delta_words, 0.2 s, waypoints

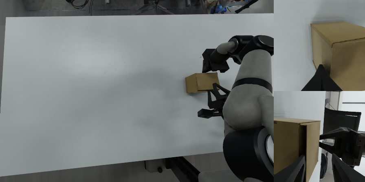R 357 495 78, -25 35 90, -8 -94 34, 40. L 351 531 160, 1 95 -31, 5 -31 -95, 0. Camera 624, 7 99 13, 100 -7 0

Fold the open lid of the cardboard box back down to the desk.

R up 7 away 11 tipaway 0 close 1 L right 0
